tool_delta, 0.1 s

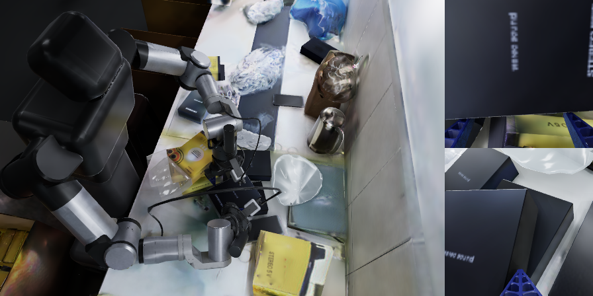R 75 1066 427, 33 66 67, 64 36 -67, 0. L 10 1064 549, 4 97 -25, -87 -9 -49, 89. Camera 1159, 0 84 55, 100 0 0

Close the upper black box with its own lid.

R498495501502499500500 L503505499500502500501
